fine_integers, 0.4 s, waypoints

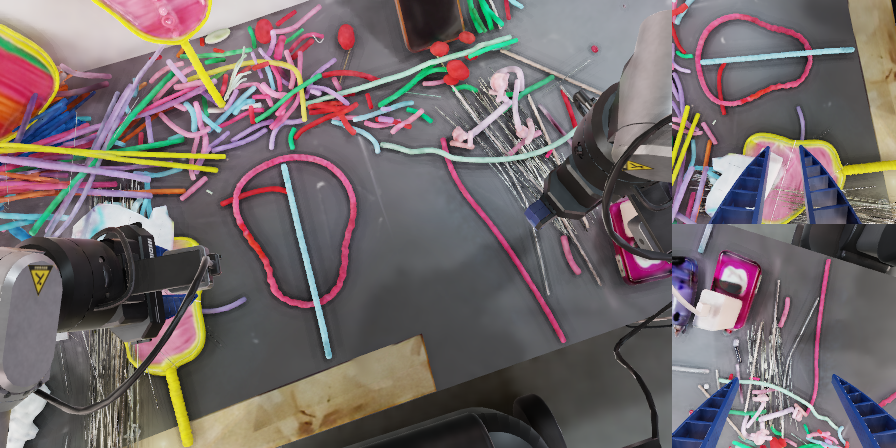R 291 -275 138, -10 -3 -99, -29 96 0, 93. L 339 179 112, -5 -43 -90, -99 12 0, 28. Camera 211 37 1002, 15 -5 -99, -32 -95 0
29064,-27462,13796,4457,-30015,174,9325,33938,17938,11243,18381,-20826,4148,2848

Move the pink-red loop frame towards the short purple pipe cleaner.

29470,-33088,17436,4344,-30105,312,10220,34241,12441,9890,11341,-27260,1192,2822
